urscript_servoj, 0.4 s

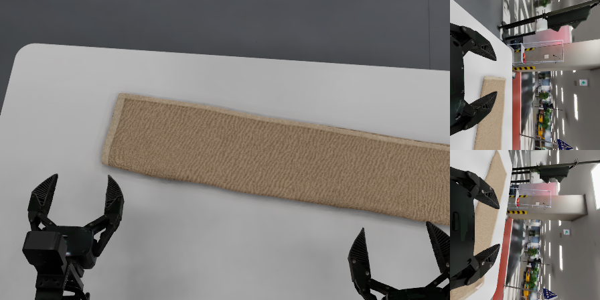R joints 25 -4 4 -117 2 -1 7, 469 -161 169, 98 21 -4, 21 -98 6, 95. L joints 19 8 10 -114 11 13 -1, 497 340 116, 97 9 -22, 9 -100 -1, 85. Camera 216 66 993, 37 5 -93, 12 -99 0
servoj([0.4344, -0.0669, 0.0683, -2.0445, 0.0299, -0.0204, 0.1206]) # right
rq_move(0) # right
servoj([0.3270, 0.1420, 0.1778, -1.9841, 0.1843, 0.2351, -0.0143]) # left
rq_move(26) # left

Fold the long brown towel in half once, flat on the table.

servoj([0.5708, -0.2233, 0.0270, -2.0944, -0.0978, -0.1090, 0.0750]) # right
servoj([0.0155, 0.3738, 0.1438, -1.8507, 0.3296, 0.6847, -0.0909]) # left
rq_move(116) # left
